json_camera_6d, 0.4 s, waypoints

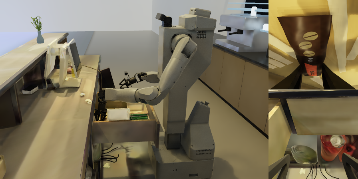R -123 -35 2223, -92 40 1, -12 -32 94, 89. L -266 246 1848, -16 99 -1, 90 14 -41, 33. Camera 689, 0 -94 -34
{"right": {"position": [-0.123, -0.035, 2.223], "rotation": [-0.378, -0.860, -0.342, -0.124, -0.319, 0.940], "gripper": 0.089}, "left": {"position": [-0.266, 0.246, 1.848], "rotation": [0.403, 0.072, 0.913, 0.902, 0.140, -0.409], "gripper": 0.033}}

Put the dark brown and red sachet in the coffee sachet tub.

{"right": {"position": [-0.123, -0.039, 2.197], "rotation": [-0.449, -0.762, -0.467, -0.398, -0.298, 0.868], "gripper": 0.089}, "left": {"position": [-0.269, 0.247, 1.850], "rotation": [0.398, 0.076, 0.914, 0.900, 0.159, -0.405], "gripper": 0.000}}
